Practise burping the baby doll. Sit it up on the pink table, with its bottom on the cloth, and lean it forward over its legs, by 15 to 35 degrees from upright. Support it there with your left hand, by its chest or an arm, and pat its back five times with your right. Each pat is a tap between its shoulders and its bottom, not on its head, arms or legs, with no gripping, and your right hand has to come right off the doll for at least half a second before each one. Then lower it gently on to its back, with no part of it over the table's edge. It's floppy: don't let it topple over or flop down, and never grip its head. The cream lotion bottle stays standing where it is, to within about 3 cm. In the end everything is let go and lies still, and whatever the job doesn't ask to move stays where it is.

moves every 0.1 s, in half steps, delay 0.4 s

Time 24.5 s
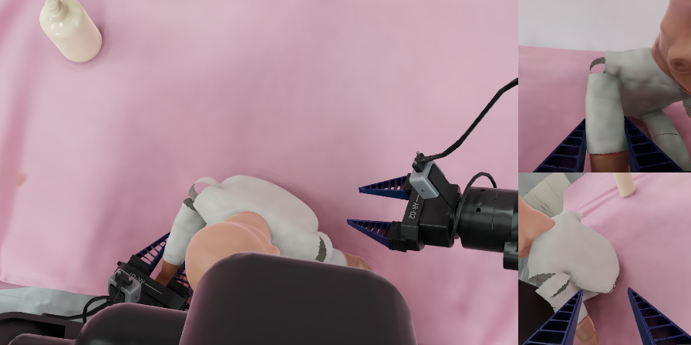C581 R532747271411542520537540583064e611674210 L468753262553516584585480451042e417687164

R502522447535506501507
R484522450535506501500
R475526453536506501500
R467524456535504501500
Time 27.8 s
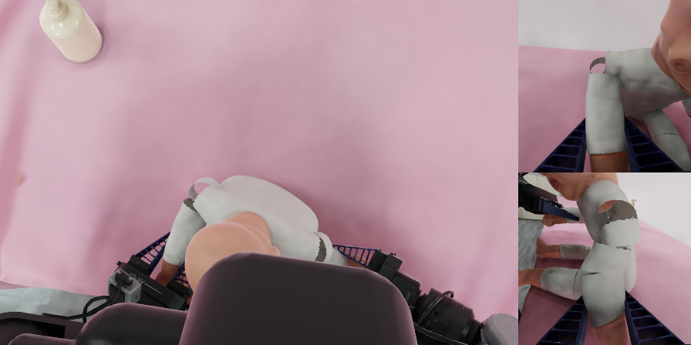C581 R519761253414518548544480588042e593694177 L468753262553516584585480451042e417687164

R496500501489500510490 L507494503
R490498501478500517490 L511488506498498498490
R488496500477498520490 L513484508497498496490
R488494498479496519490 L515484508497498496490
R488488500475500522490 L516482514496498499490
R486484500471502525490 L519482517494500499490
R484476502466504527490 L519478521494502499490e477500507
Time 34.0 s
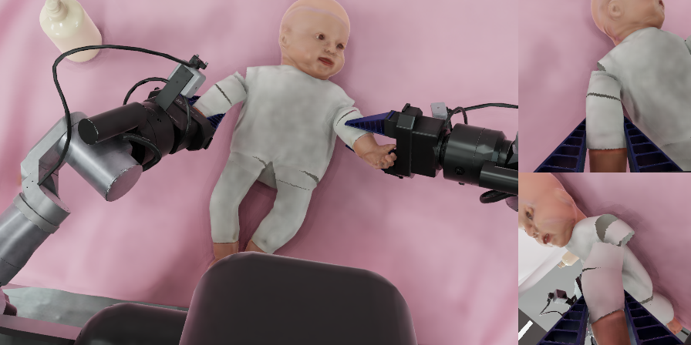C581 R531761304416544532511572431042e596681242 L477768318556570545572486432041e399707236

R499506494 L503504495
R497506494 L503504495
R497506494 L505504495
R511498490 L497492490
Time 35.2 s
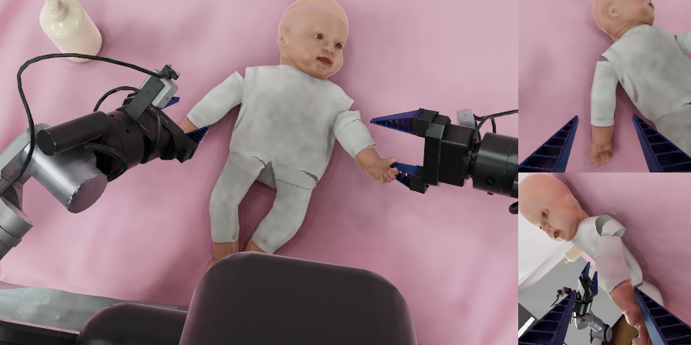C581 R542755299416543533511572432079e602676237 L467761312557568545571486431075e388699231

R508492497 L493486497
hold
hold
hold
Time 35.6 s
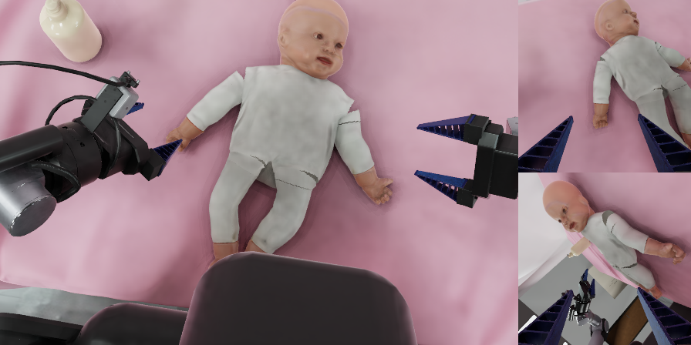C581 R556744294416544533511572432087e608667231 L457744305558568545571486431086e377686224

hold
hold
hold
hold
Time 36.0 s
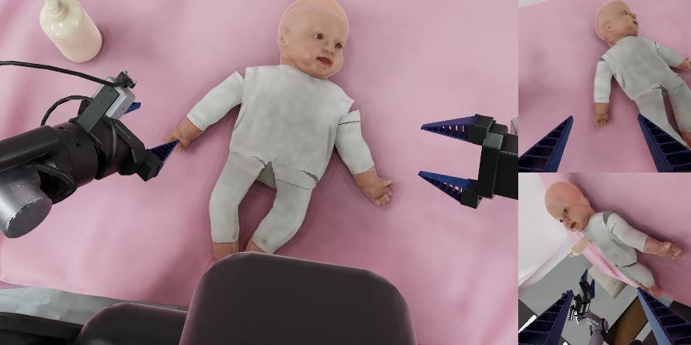C581 R557743294416544533511572432087e609666231 L457743305558568545571486431086e376685224

hold
hold
hold
hold
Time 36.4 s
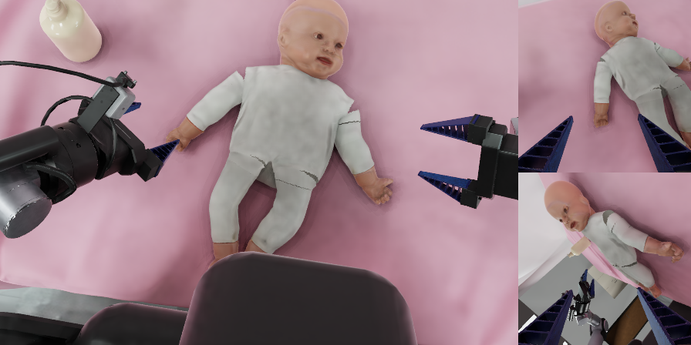C581 R556743294416544533511572432087e609666231 L457743305558568545571486430086e376685224

hold
hold
hold
hold
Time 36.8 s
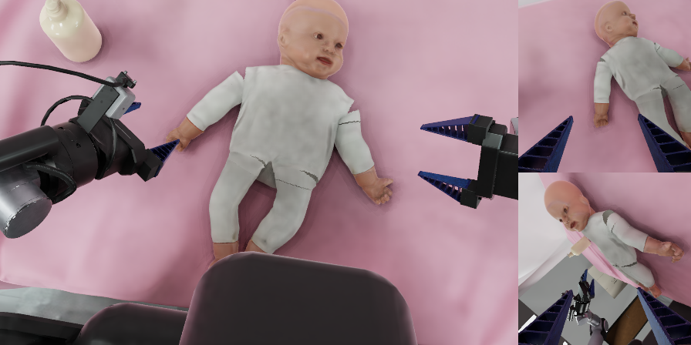C581 R556743294416544533511572432087e609666231 L457743305558568545571486430086e376685224

done
